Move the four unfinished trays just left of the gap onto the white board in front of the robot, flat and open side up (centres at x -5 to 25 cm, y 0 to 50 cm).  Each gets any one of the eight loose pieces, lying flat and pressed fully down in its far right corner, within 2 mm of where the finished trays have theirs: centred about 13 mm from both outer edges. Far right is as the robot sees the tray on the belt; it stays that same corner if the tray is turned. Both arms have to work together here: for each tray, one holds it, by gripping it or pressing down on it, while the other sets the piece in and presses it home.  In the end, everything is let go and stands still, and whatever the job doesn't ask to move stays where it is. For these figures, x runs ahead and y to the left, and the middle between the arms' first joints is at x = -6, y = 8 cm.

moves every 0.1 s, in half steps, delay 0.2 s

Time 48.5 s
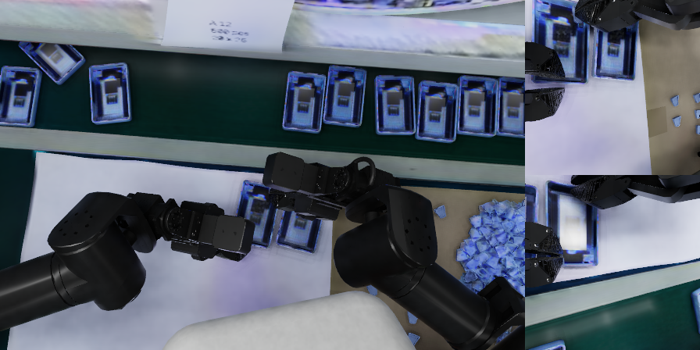C579 R505734287451587510521500598000e587684220 L495734265552585488479499402010e392667230

R533448461504492501529 L457452542502494500500
R549450441502492500524 L437452561502492500500
R553444439502492500509 L434448563502490498500
R554442435502492502500 L428448568504488499500
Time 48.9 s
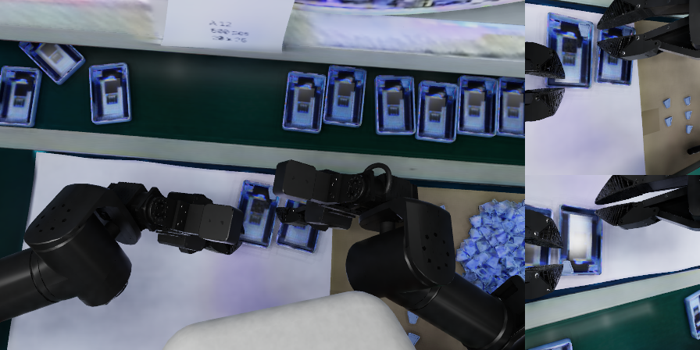C579 R509725281451587509518500598023e593681220 L491725269553584489481499402010e389664230

R554444435502492502500e553474445 L426448566502490500500
R547450440502494500500e542476448 L435454559502492500500
R540456450502496500500 L441460556502490502500
R526474466 L456480538500492502500
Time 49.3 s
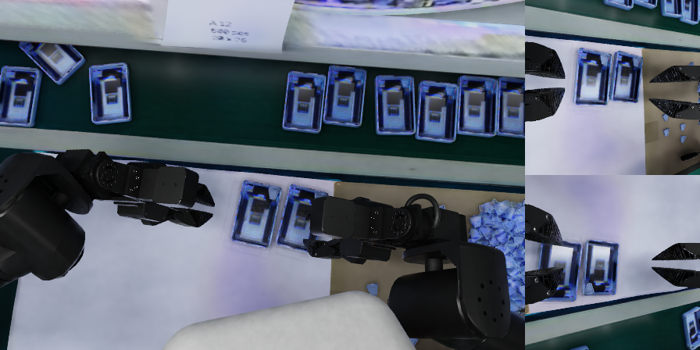C579 R520715268450587506513500599028e604676211 L478714280555583492486500401010e383655228

R518492480500496500500 L468496530
R514500482 L473504522500496500500
R516498484 L473504522
R514498484 L473504522500496500500
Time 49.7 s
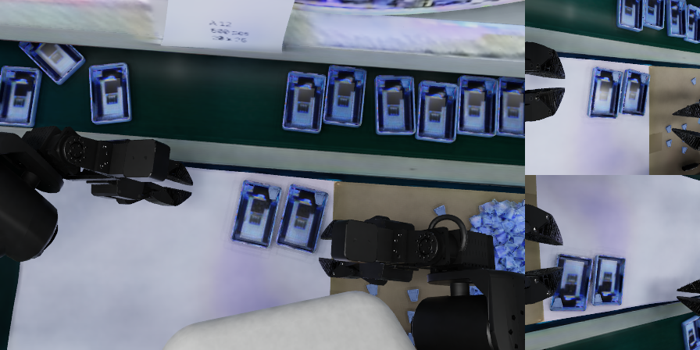C579 R525711262450587505510500599028e609673205 L471710287555583495490500400010e380651228

R511498489502498500500 L478504517
R511502489 L478506517500496500500
R510506487 L476510519
R512508484500498502500 L473512522498496500500
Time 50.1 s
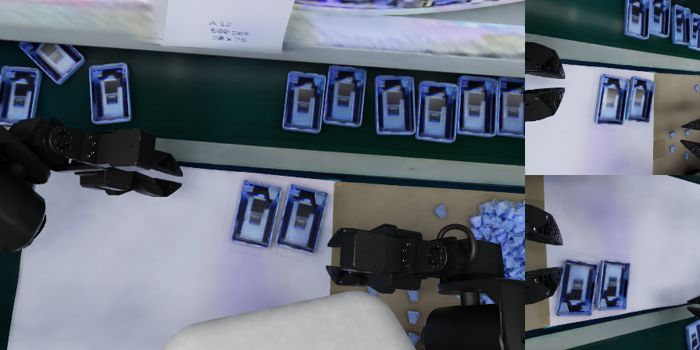C579 R528712259450587505509500600028e611671199 L467711290556583496492501400010e379650227

R514508482e500492454 L473512522498496500500
R518508486502498500500 L475510521500496500500
R516510484 L474510519
R514510484 L474510519500496500500
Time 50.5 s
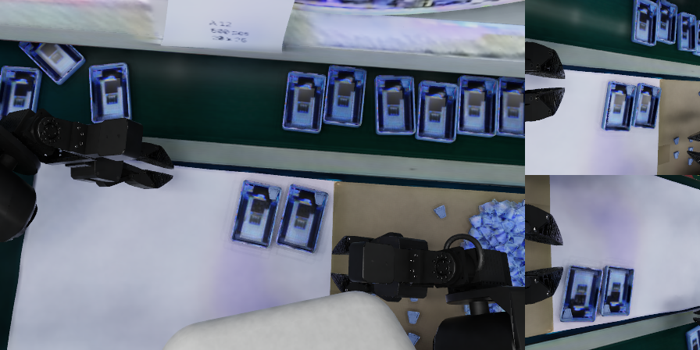C579 R530713256450586504507500600028e612669192 L463713294556583497494500400010e379650226

R510506487 L478508517
R511506489500498500500 L480508517500496500500
R511508489e494494467 L478510519
R514512486e491494463 L475512521500496500500
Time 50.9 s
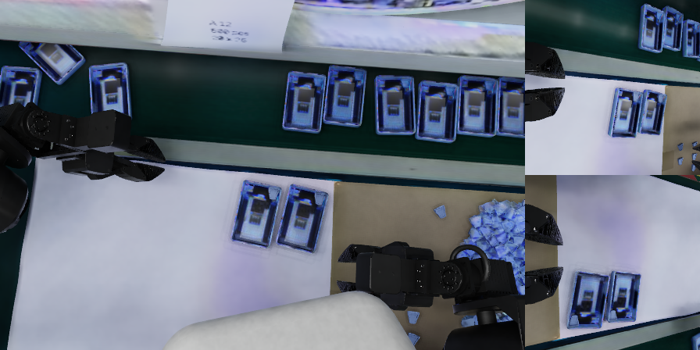C579 R532715253450586504507500600028e612666185 L459715297557582498496501400010e379650226

R514512484500500500500 L475510521500494500500
R514512486 L477510521
R514512486500498498500 L477510521
R514512484 L477510521500496498500
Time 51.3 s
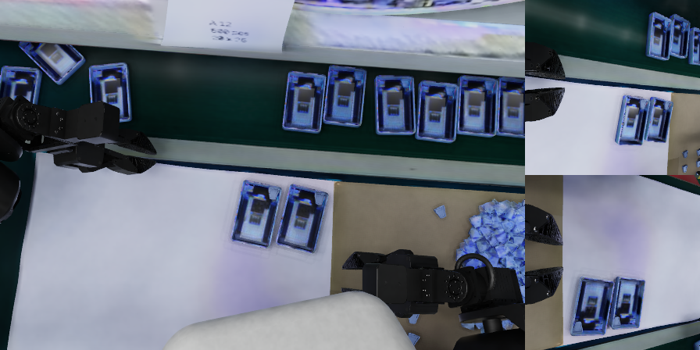C579 R534718250449586503506499600028e612664178 L454717301557582499498501400010e379650226

R511508489e492492473 L482508516
R513510488500498500500e490492469 L482508516
R513512488 L480508519500496500500
R514512486 L477512521
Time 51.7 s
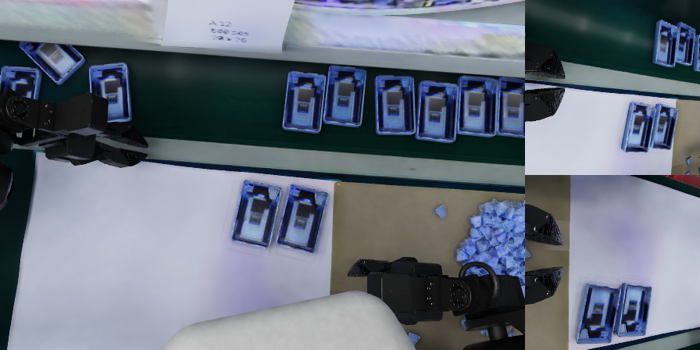C579 R537720247450587502504500600028e611661174 L451719304557582500500500400010e379651226

R514512484500498500500 L476512519500496500500
R514512486 L477510521
R514512486 L477510521500496498500
R514512486 L479510521
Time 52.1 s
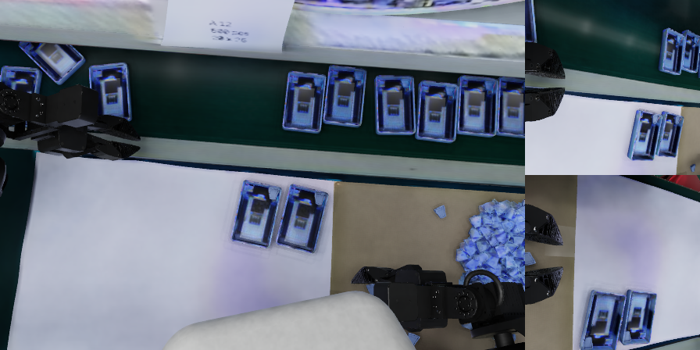C579 R539723244450586501503500600028e611658169 L447721308557582502502501400010e380652227

R511508489500498500500 L482508514
R511508489e489494479 L482508516500496500500
R511510489e487492477 L480510519
R512512486 L478512519498496500500
